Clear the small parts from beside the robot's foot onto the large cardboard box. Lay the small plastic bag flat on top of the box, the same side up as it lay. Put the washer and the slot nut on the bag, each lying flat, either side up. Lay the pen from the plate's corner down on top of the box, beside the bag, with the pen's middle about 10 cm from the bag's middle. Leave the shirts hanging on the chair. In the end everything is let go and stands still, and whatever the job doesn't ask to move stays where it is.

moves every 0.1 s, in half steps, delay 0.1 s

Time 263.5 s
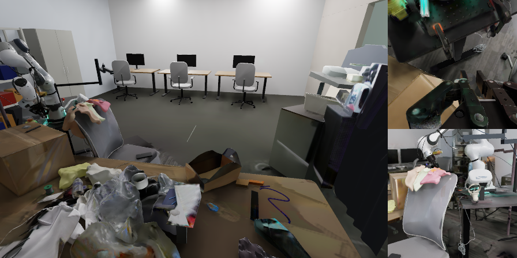C524 R199632622485587548597503524018e143511669

R443466367510490494490
R453484382512490495490
R459494395513492494490
R471506416514492492490
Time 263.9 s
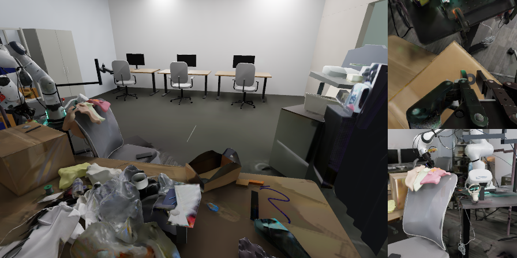C524 R189628601483587547596505526018e142517661

R479510430512492491490
R490516454511494493490
R498518476510494494490
R502510492510494494490
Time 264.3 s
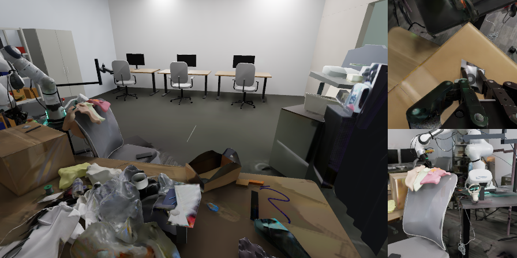C524 R184631590484586548596503527018e140524653

R504500500509494496490
R503492502508494498490
R502486501506494497490
R502486501506494497490
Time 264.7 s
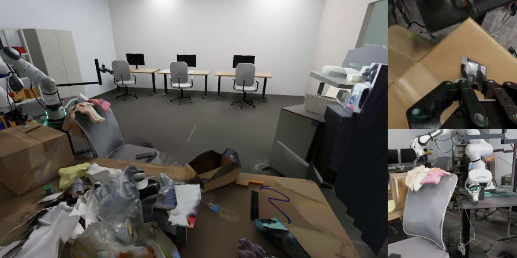C524 R185633589484586549596502528018e139527651

R501486503506496497490
R502490501506496497490
R503494502504498498490
R505496503
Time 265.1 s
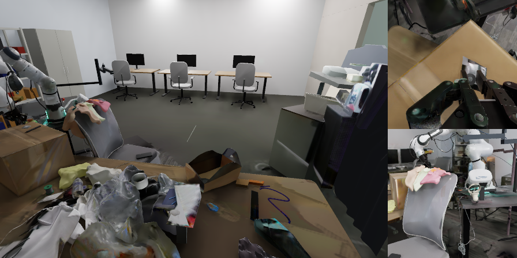C524 R184632589484585550596501529018e140527651

R505498503
R502498504
R502498504
hold
R499504509
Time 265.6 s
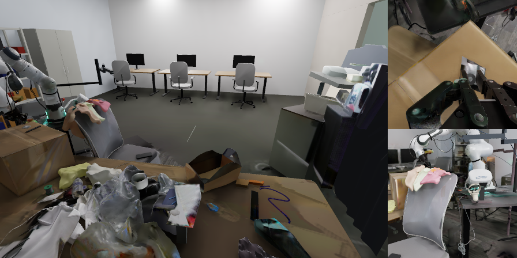C524 R185632589484585551595500530018e140527650

R496510514501502498490
R493520519
R490530522
R490534522
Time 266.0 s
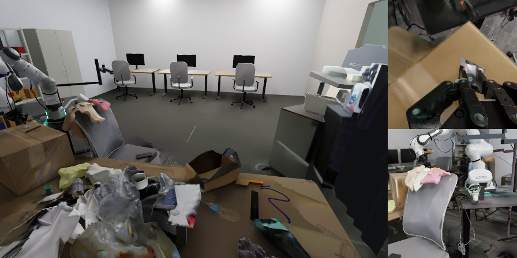C524 R185633590484584552596499530018e139528650

R492534518
R494526510
R495520504
R496516502494502499514
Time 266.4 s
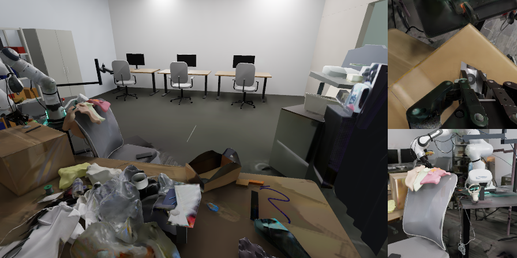C524 R184635592485583554596499529018e139528650

R496516500494502499510
R496516500494502499510
R497516501494502499500
R496512502
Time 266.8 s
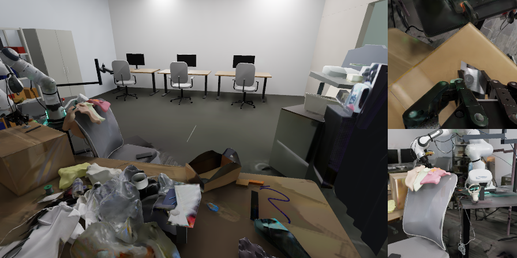C524 R184635592485583553596498529028e138528650

R496508502
R496502502
R497498501
R497494498
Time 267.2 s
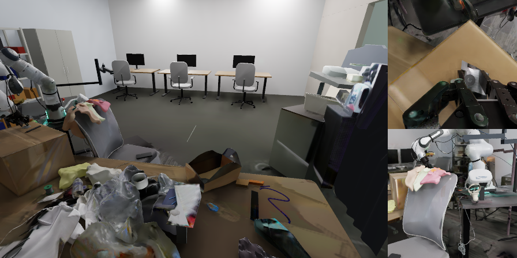C524 R184637593487584553596497528028e138528650

R497494498
R498494499
hold
hold
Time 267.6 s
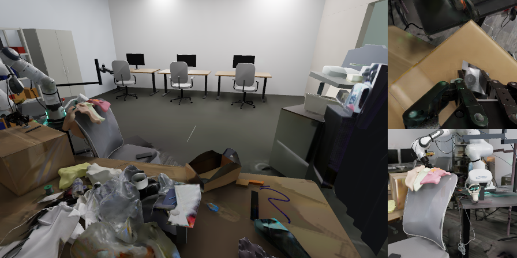C524 R184637593486584552596498529028e138528651

hold
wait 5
R503488506503500499507
R505478512503500499507
R511466541
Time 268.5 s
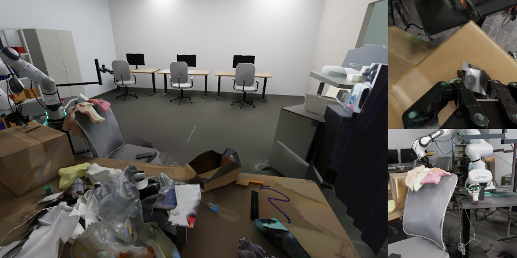C524 R184636593486585551596499529033e138527651

R514456571505498503500
R520452612507496504500
R525450640509496505500
R527472664509494505500
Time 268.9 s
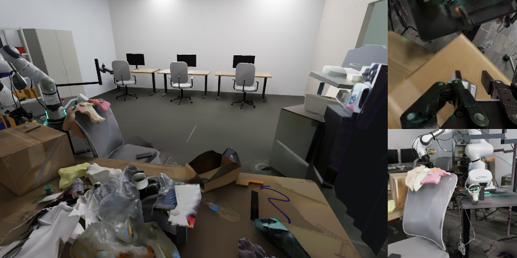C524 R188631601486584553595497530035e138523657

R526496677508494507500
R525530679508494507500
R523554678509494505500
R524570672510496503500
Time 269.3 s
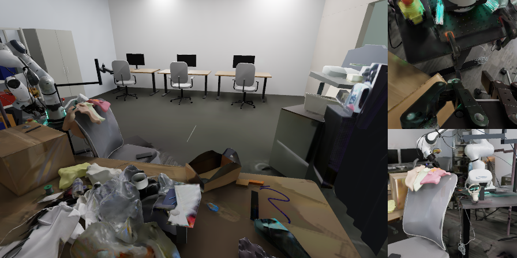C524 R193631630481581556594498535035e141512669

R530576666509496501500
R535578662511496497500
R539578659510496494500e503504490
R540578658510496494488
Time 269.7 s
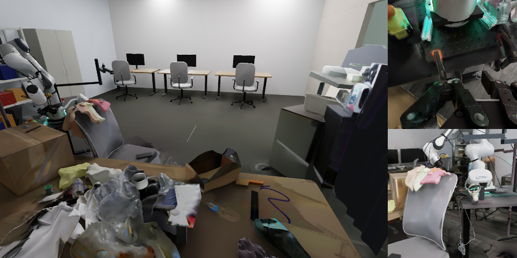C524 R196642652477578558592498539035e143510672

R544578658512496495488
R548574651512496495491
R548570644512498495500
R545562626512498495500
